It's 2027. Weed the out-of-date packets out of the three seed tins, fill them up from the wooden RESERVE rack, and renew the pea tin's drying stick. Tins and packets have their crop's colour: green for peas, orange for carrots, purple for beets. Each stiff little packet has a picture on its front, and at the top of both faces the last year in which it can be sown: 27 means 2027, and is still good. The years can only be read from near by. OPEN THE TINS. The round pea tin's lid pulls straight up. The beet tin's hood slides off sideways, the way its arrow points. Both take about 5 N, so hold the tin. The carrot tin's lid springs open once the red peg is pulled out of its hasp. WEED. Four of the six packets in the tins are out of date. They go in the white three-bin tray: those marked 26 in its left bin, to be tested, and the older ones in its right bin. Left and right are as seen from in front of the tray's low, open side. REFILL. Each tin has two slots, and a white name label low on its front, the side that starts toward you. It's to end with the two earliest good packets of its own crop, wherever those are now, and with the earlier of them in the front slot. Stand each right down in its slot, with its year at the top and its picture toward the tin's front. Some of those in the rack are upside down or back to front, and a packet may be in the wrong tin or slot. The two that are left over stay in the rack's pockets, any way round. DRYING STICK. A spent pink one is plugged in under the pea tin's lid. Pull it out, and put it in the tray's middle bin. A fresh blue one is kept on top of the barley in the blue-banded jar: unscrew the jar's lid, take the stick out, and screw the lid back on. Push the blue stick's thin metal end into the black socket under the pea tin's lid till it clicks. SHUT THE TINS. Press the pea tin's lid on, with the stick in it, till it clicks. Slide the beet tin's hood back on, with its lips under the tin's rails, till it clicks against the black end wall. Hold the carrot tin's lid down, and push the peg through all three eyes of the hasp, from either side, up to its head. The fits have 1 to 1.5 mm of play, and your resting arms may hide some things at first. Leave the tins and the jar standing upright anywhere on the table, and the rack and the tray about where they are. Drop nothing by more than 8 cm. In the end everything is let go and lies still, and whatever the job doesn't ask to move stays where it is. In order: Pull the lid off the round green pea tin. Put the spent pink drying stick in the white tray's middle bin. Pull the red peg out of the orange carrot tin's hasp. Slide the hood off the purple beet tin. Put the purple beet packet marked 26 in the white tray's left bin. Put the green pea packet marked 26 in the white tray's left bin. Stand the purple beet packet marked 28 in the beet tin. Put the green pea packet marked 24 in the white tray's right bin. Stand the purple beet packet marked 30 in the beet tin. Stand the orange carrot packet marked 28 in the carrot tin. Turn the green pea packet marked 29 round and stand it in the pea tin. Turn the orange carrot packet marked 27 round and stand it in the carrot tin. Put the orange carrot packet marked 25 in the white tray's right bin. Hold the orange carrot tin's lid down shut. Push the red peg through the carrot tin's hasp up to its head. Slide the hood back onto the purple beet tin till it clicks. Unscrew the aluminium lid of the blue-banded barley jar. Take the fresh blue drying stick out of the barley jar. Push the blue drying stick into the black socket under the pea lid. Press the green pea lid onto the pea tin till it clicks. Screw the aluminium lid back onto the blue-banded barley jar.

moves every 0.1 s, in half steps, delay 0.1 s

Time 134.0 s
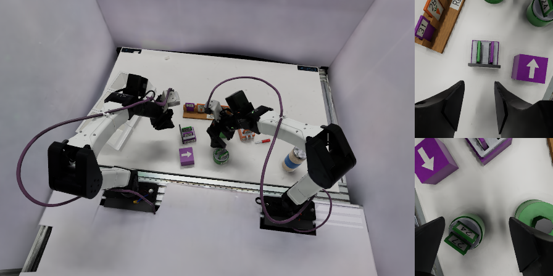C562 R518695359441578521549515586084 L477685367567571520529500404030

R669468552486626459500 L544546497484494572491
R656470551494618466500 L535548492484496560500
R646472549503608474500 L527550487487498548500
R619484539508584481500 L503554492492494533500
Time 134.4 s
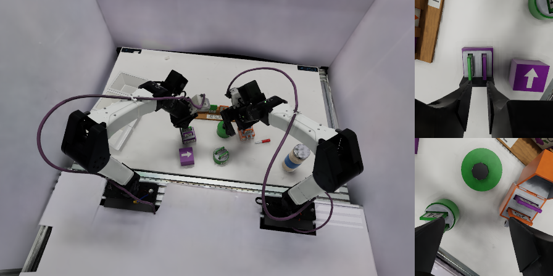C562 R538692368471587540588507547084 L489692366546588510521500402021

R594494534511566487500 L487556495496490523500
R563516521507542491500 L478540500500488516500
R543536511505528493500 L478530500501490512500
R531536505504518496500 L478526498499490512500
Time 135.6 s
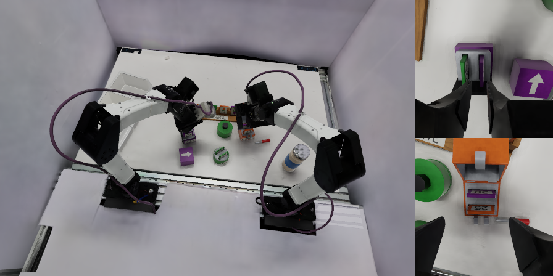C562 R550696372490587548598500521084 L487699366536593511525501403021

hold
hold
R498496500
R498496500
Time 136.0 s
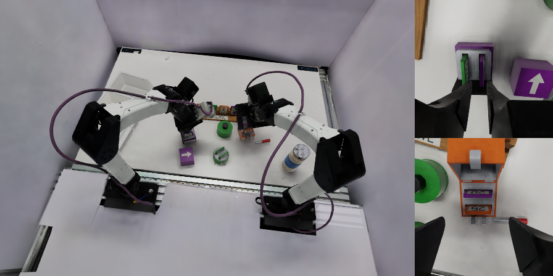C562 R551696372490587549598500520084 L487699366536593511525501403021

R498496500
R498496500
R498496498
R498496498
R498496498
R498496500
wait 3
R495522511502500502500 L506516499500502498500
R490546523506500503500 L510534501502502496500
R492574521 L508546499502502498500
R494596517500500502500 L508550497500502498500
R497594512496500498500 L510530503
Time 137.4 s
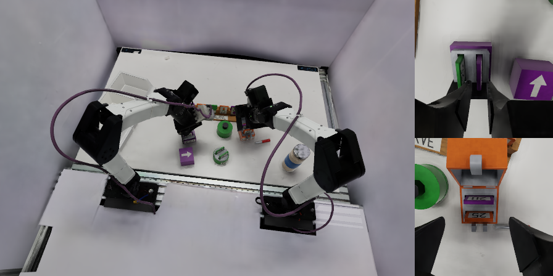C562 R550703373489585551598500520084 L486704365535593509525500403021

R497580510494500499500 L513514509
R497550510 L513504509504500496500
R497530508 L511502507
R499520506 L509502505
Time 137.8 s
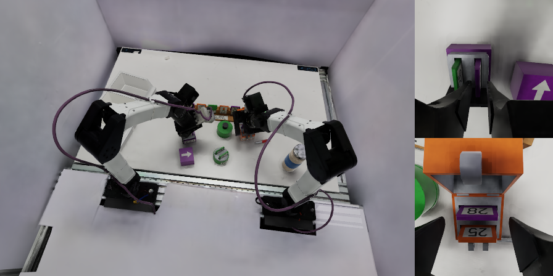C562 R550711374490586550598500520084 L487706365535593509525500403021

R500520502 L509502505
R502522500 L508502503
R504522498 L506502501
R504520496 L504502500
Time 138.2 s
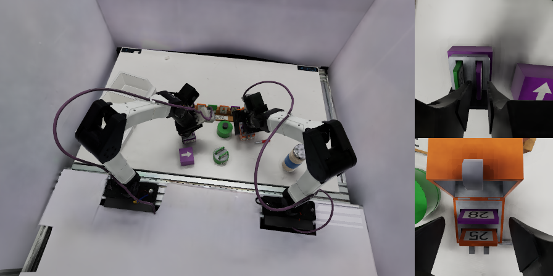C562 R550712375490586550598500520084 L488706366536593510525501403021

R502514496
R500506496
hold
hold
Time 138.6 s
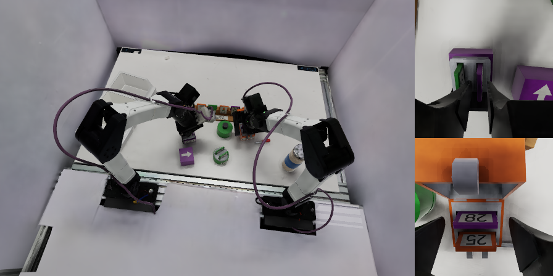C562 R550713374490587549598500520084 L488706366536593510525501403021

hold
hold
hold
R500500500500498500460 L500500500500500500478
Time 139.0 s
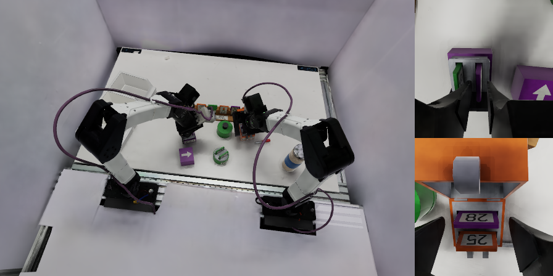C562 R550713374490587549598500520084 L488706366536593510525501403021

R500500500500500500460 L500500500500500500478
R500500500500500500460 L500500500500500500487
R500500500500500500460 L500500500500500500495
R500500500500500500460 L500500500500500500495
